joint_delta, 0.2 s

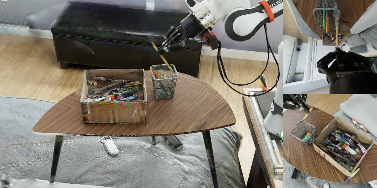R joints 4 -34 1 -155 28 171 -30, 526 27 235, 75 13 -64, -18 98 -1, 7. Camera 600 1157 960, 0 -77 -63, -100 0 1

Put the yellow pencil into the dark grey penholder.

R546513455495523543466493
